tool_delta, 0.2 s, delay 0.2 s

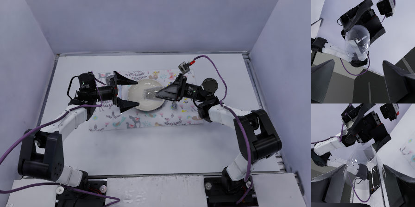R 19 698 472, -98 -12 19, -1 88 48, 61. L -75 695 470, 96 13 26, -2 -86 51, 88. Camera 949, 1 85 52, 100 -1 0

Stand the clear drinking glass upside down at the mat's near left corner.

R501500500500500500459 L494495530500499500501
